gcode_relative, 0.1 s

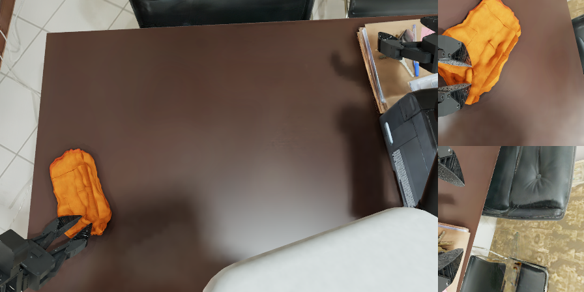R 595 -337 205, 79 20 -58, 27 -96 4, 92. L 247 363 28, 60 -46 -66, -60 -80 1, 25. Camera 154 64 852, 30 -2 -95, -6 -100 0

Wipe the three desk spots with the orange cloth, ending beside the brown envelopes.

T2 G91 G1 X14.7 Y-1.0 Z-0.1 A0.0 B0.1 C0.5 S0.0
